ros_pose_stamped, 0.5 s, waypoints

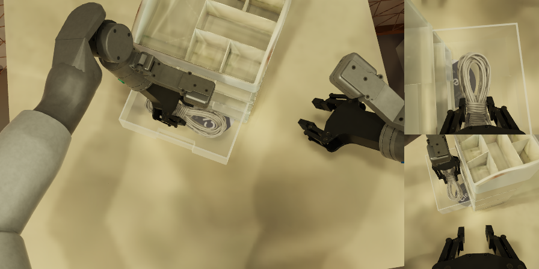R 369 -166 287, 52 48 -71, 68 -73 0, 33. L 467 23 103, -27 -42 -87, -84 54 0, 33. Camera 182 45 1048, 24 -5 -97, -19 -98 0
right_pose: {position: {x: 0.3689, y: -0.1657, z: 0.2874}, orientation: {x: -0.859, y: -0.341, z: -0.357, w: 0.139}}
right_gripper: {position: 0.0332}
left_pose: {position: {x: 0.4673, y: 0.0233, z: 0.1030}, orientation: {x: 0.464, y: -0.847, z: 0.122, w: 0.227}}
left_gripper: {position: 0.0331}

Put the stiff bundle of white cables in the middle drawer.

right_pose: {position: {x: 0.3691, y: -0.1656, z: 0.2876}, orientation: {x: -0.859, y: -0.340, z: -0.356, w: 0.139}}
right_gripper: {position: 0.0337}
left_pose: {position: {x: 0.4662, y: 0.0247, z: 0.0953}, orientation: {x: 0.466, y: -0.847, z: 0.120, w: 0.226}}
left_gripper: {position: 0.0153}
